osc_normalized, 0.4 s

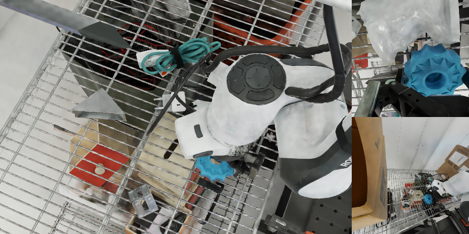R 490 68 12, 7 0 -100, -100 5 -7, 89. Camera 446 332 845, 17 -34 -92, -90 -44 0

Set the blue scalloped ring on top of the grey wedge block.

[0.000, 0.003, -0.001, 0.000, 0.000, 0.000, -0.99]
